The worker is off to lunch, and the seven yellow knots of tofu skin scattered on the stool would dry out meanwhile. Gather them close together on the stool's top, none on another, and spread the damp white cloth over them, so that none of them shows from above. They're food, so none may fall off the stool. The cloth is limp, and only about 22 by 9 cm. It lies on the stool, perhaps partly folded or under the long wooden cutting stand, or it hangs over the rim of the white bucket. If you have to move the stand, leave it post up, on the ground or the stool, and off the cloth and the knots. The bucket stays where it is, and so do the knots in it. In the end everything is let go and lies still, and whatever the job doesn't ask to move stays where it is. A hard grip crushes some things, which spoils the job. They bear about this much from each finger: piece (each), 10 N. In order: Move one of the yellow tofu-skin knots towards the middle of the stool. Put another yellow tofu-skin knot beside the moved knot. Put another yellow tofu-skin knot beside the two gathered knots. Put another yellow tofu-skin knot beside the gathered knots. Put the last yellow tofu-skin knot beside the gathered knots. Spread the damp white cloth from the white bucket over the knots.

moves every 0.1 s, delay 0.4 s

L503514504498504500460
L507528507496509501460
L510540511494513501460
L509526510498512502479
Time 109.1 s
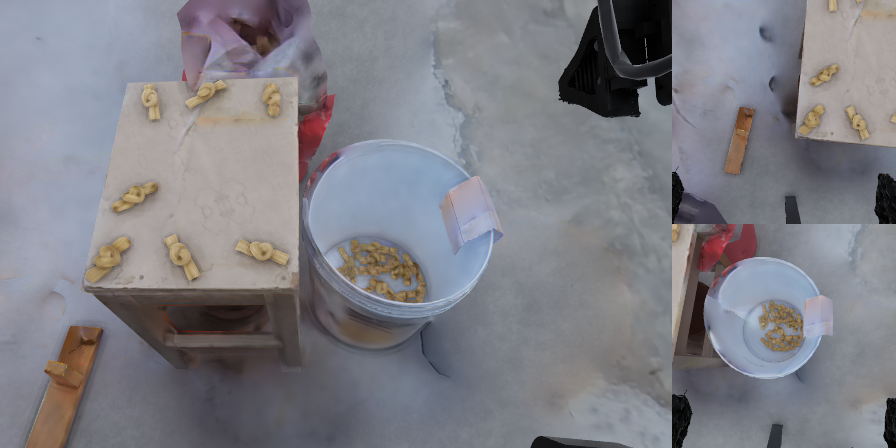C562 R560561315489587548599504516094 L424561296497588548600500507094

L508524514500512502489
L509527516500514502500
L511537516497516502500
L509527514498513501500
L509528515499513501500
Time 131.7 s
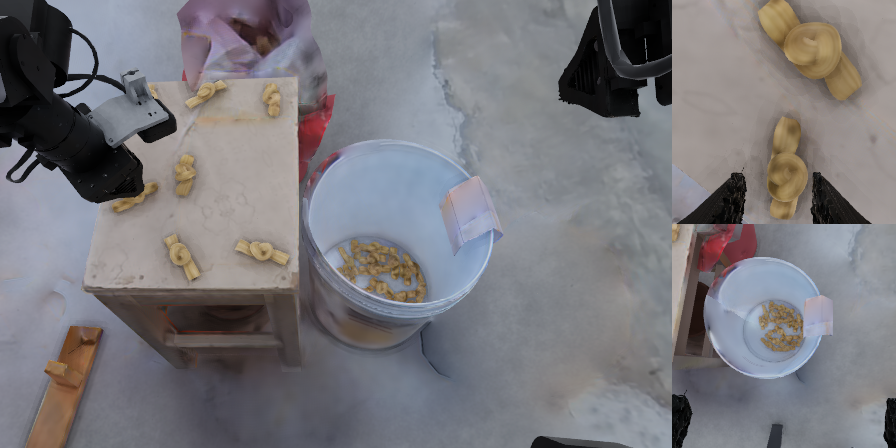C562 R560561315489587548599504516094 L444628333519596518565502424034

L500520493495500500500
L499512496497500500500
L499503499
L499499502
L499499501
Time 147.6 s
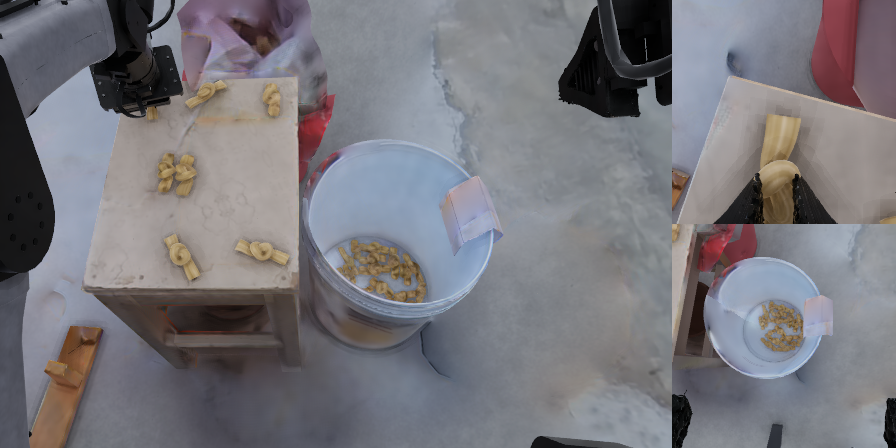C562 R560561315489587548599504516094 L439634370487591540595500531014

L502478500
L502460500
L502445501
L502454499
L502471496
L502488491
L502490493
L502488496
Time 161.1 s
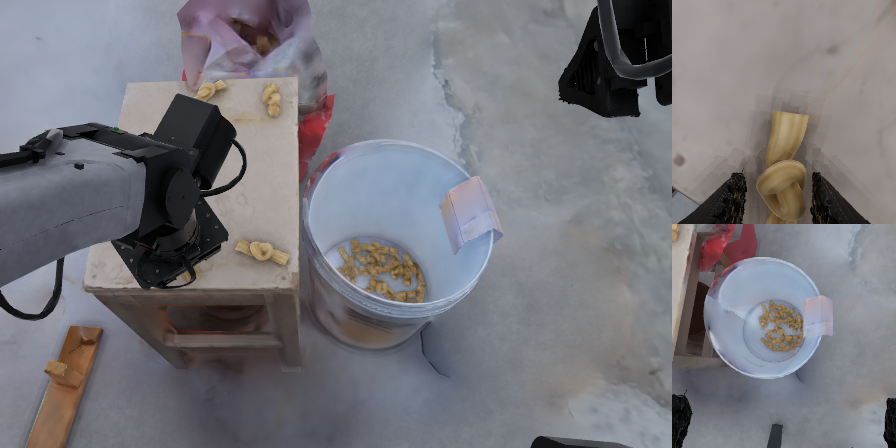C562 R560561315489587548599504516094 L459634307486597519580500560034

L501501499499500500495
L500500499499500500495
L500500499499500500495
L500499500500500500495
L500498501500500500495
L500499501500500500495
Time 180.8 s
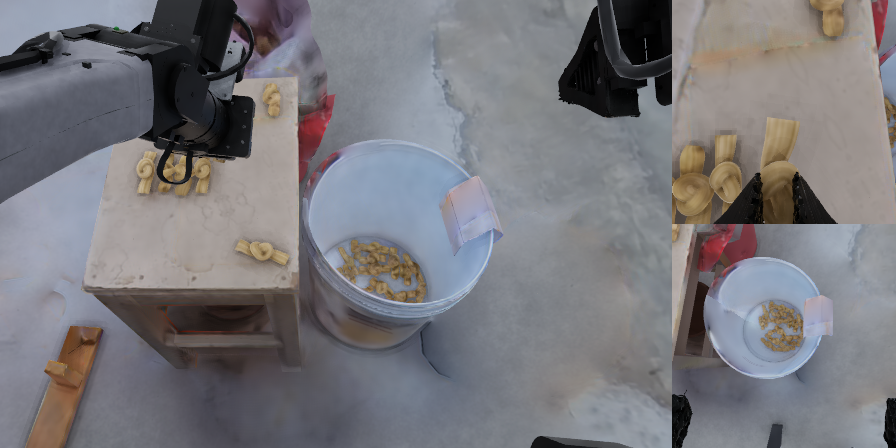C562 R560561315489587548599504516094 L472620342508588547599497489015

L494520508504495504500
L494523506502496504500
L494522506501497504500
L493522506500497504500
L491525504499497505500
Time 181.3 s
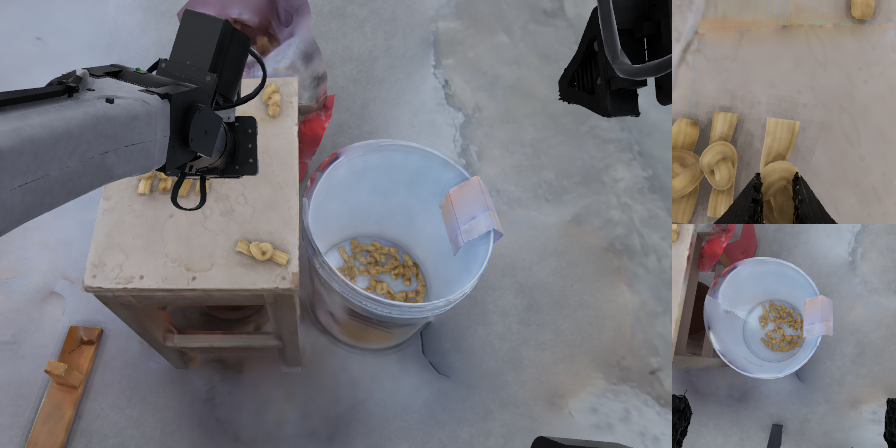C562 R560561315489587548599504516094 L471625340502587550600497501015

L488528502498497505500
L487530501498497505500
L488528501498497505500
L489525503498497505500
L489522504498497505500
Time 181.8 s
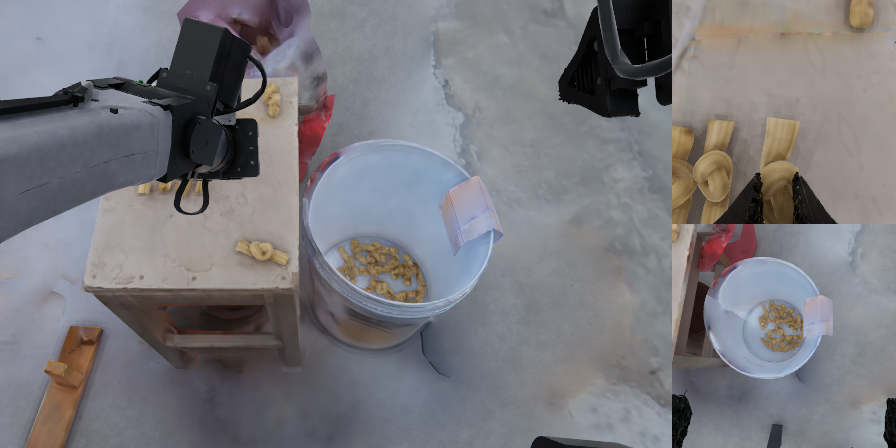C562 R560561315489587548599504516094 L472626341503585552600496501015

L489521503498497505500
L489520503498498505500
L489520503498497505500
L489521502498497505500
L489518501498497505500
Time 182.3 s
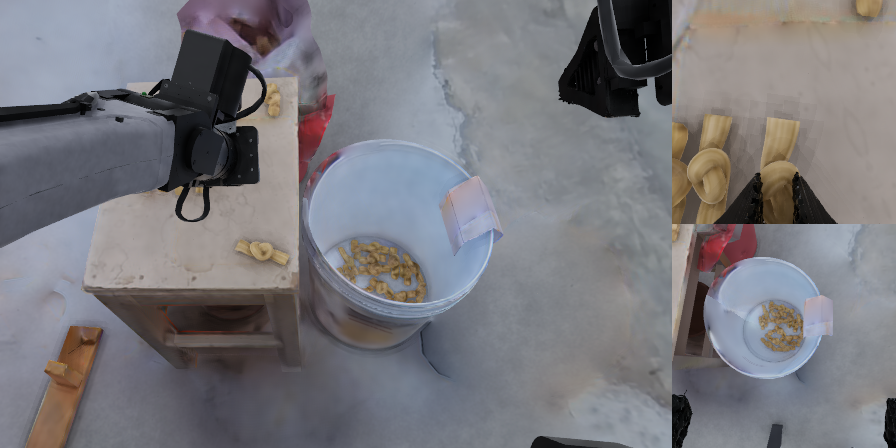C562 R560561315489587548599504516094 L471628340503585552600496501015

L491511501499498504500
L495503501
L498500501
hold
hold
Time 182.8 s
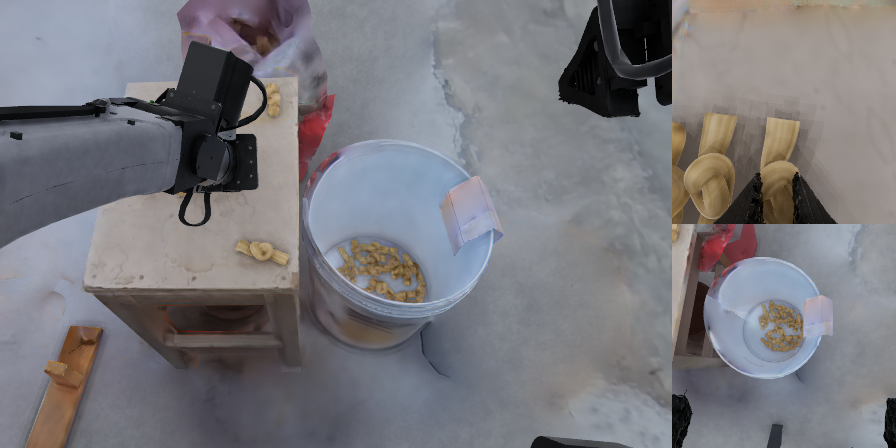C562 R560561315489587548599504516094 L470633341500586550600498503015

hold
hold
hold
L501501499499501500510
L501501499499501500510
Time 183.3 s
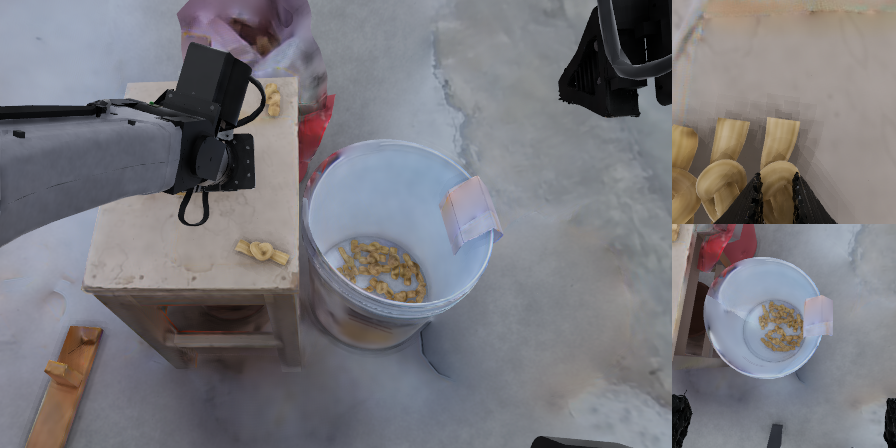C562 R560561315489587548599504516094 L469633341498586551600500504015

L501500499499501500506
hold
hold
hold
L501489499
L501477500
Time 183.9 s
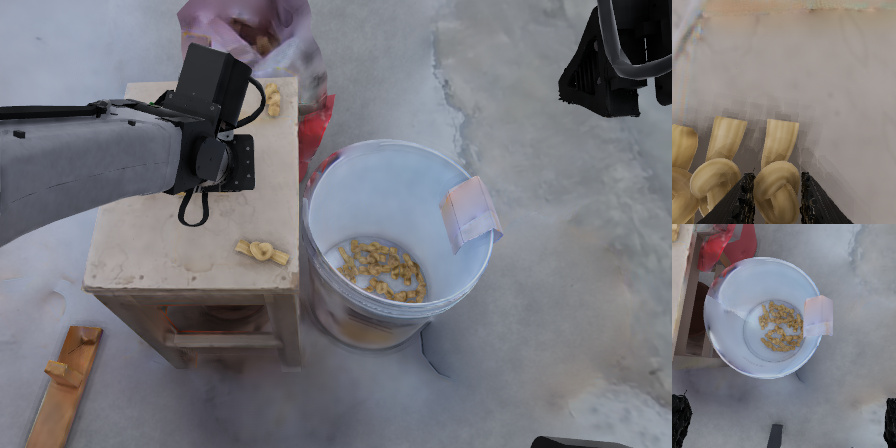C562 R560561315489587548599504516094 L469633341498586551600500503024

L502457499
L504435501
L506435496502493497500
L509443490501486496500
L509463481498478495500
L510478475496474495500
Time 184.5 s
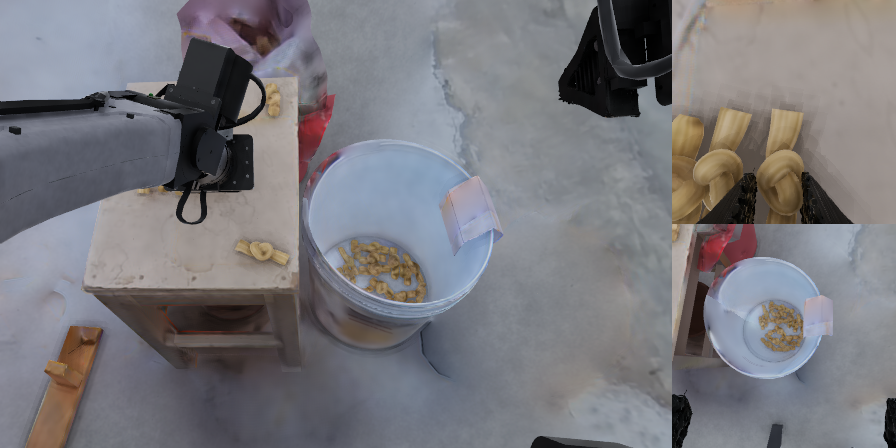C562 R560561315489587548599504516094 L468631340497588548600502503024

L509483473496471495500
L507483475497469496500
L507482477498468496500
L507484477497467496500
L506490475496467496500
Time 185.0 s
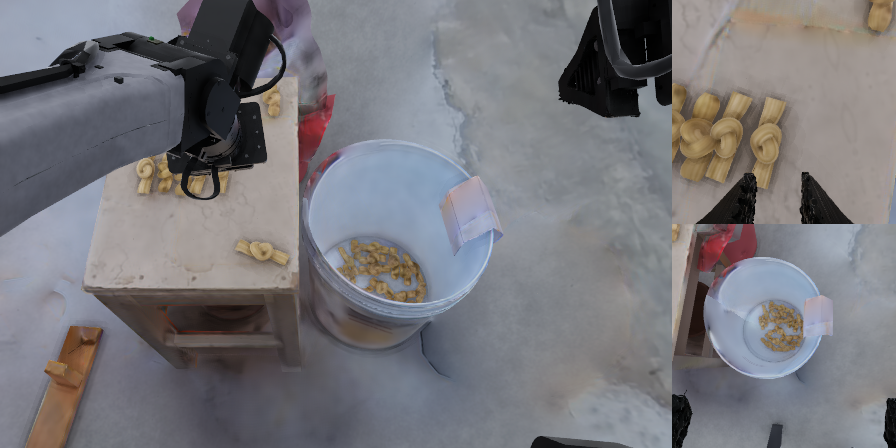C562 R560561315489587548599504516094 L472619337493589544598499519024

L505494473495467497500
L505496471494468497500
L505496471494468498500
L505494471494468498500
L506494470494468498500
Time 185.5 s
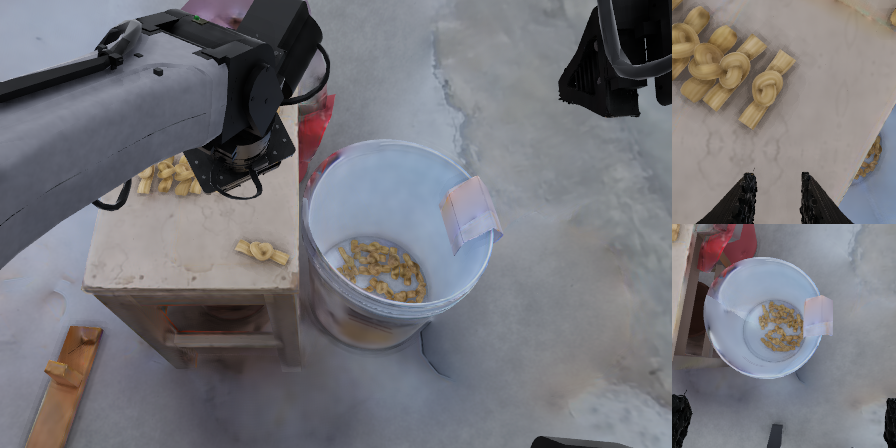C562 R560561315489587548599504516094 L477616329485592537586494551024

L506495469493468498500
L507496468492468497500
L507499469492469497500
L506501470491469497500
L504506474492476498500
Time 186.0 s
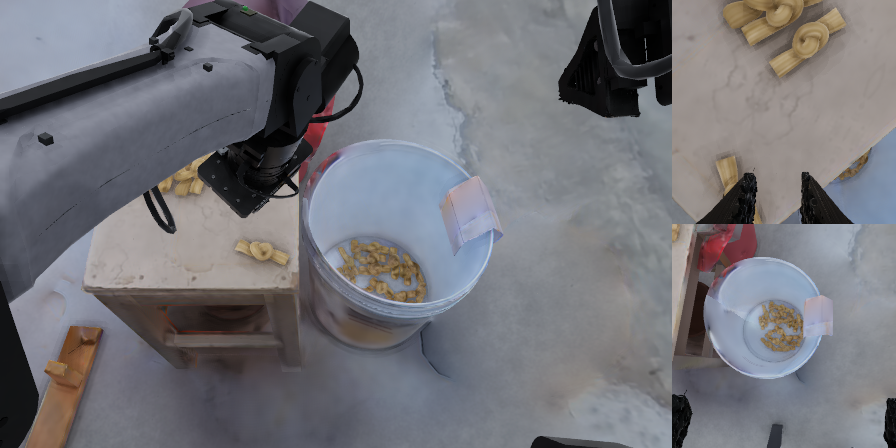C562 R560561315489587548599504516094 L481616320479595524561494579024

L503508478494484499500
L502508481495490500500
L501509481495494501500
L501511483495496501500
L501511485496497501500
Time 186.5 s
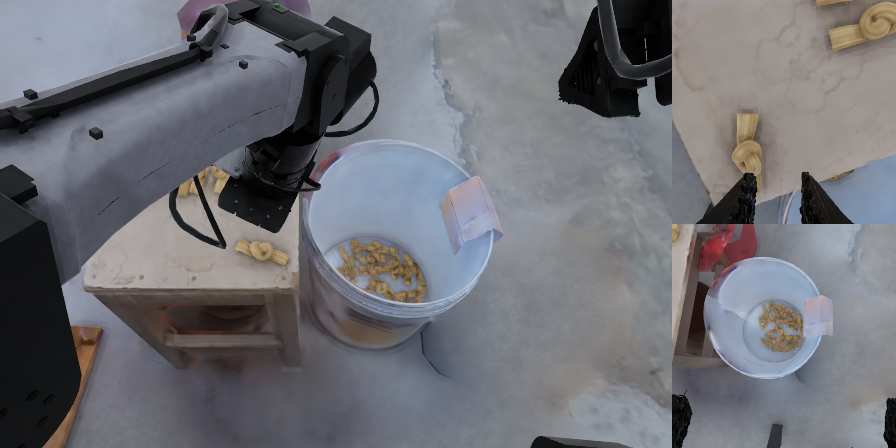C562 R560561315489587548599504516094 L484618315478597513536495593024

L502511487497497501500
L502511488497497501500
L502509489497498501500
L502506490497498501500
L501504489497498501500
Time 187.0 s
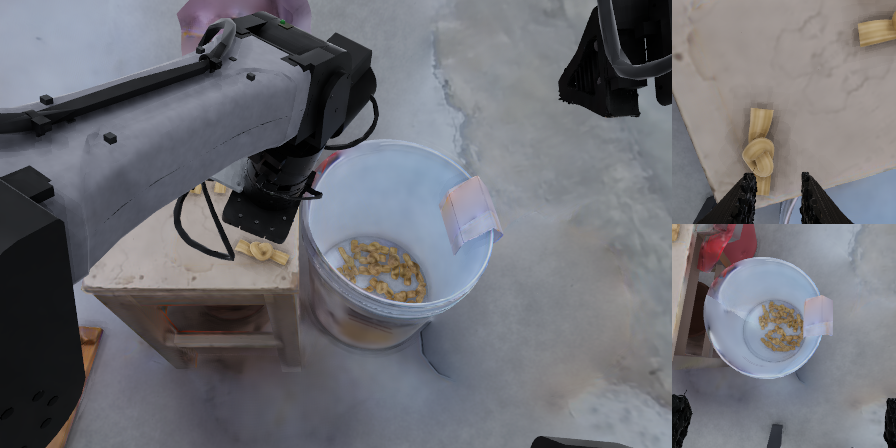C562 R560561315489587548599504516094 L484621312478597510531497595024

L501503489497498501500
L500503489497498501500
L500502489497498501500
L500502490497498501500
L499500492497499501500
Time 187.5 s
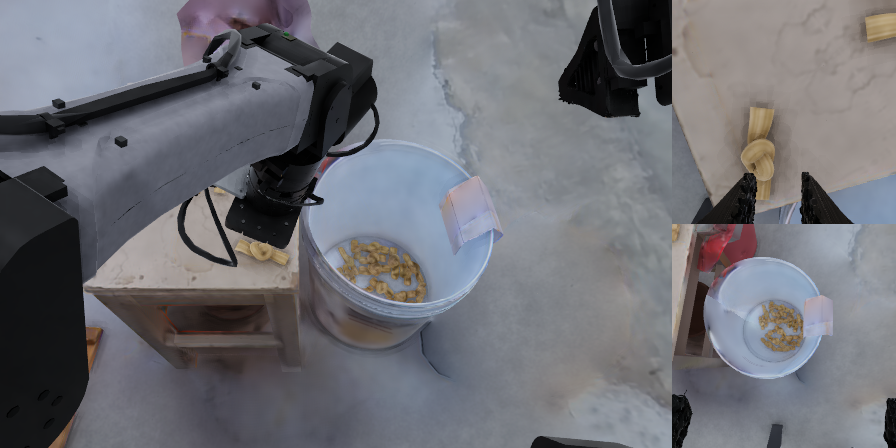C562 R560561315489587548599504516094 L484623312478597510531497595024

L498500494
L497500494
L497499495
L498500497
L499500498
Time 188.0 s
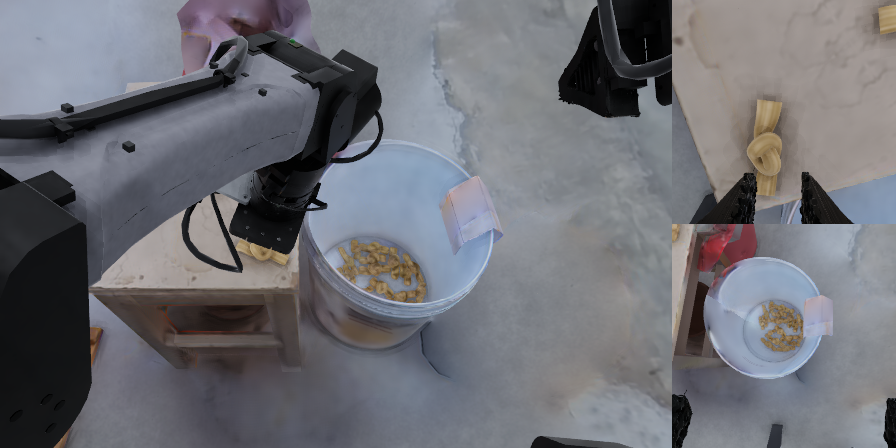C562 R560561315489587548599504516094 L485623310478597509529498596024

hold
hold
hold
hold
hold
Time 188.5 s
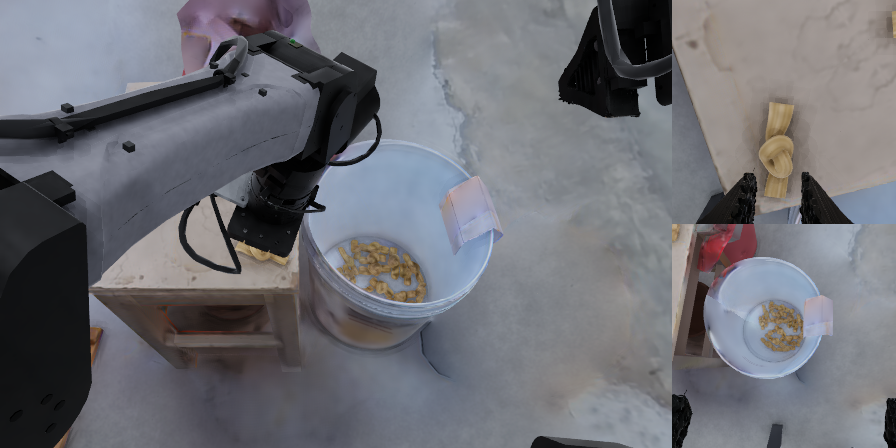C562 R560561315489587548599504516094 L484623309477597507529500596024

hold
L500507501501500499510
L500514500501500499510
L500516500501500499505
L502517503
L504515507503500498500
L504514507503501498500
L504513506503501498500
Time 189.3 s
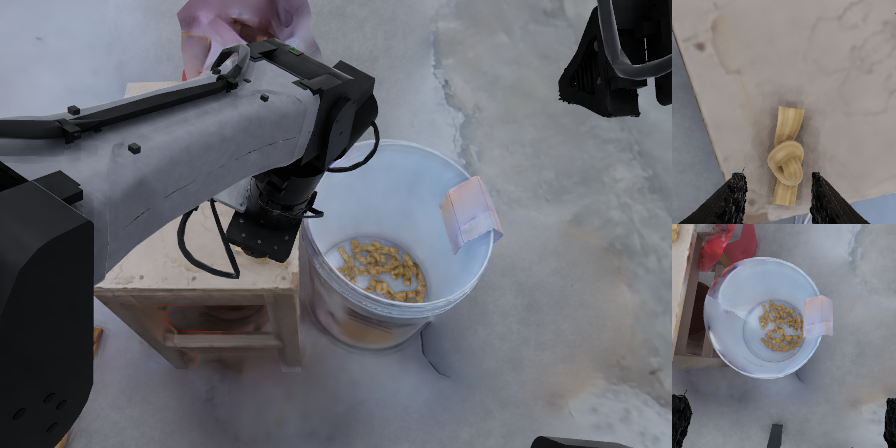C562 R560561315489587548599504516094 L483625308476597505529502596034

L503510506503501498500
L503509506503500498500
L503510506503500498500
L503512506503500498500
L503510506503500498500
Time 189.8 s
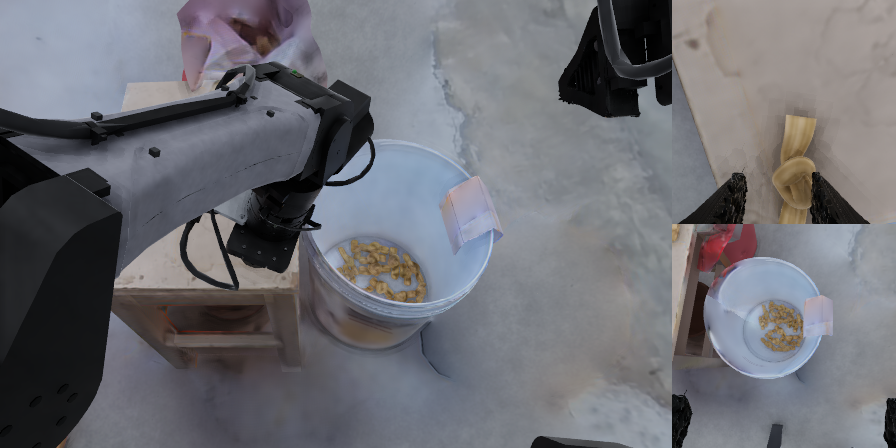C562 R560561315489587548599504516094 L483630307475597504529503596034

L503507506503501498500
L503504506503501498500
L503503506503500498500
L503503506503500498500
L503503505503500498500
